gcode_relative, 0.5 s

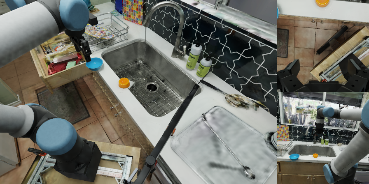R 327 4 322, -1 0 -100, -67 -74 1, 85. Camera -179 -315 734, 63 10 -77, 15 -99 0

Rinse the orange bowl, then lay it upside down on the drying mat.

G91 G1 X27.2 Y-30.7 Z-59.2 A-9.1 B-10.4 C6.8 S85.0
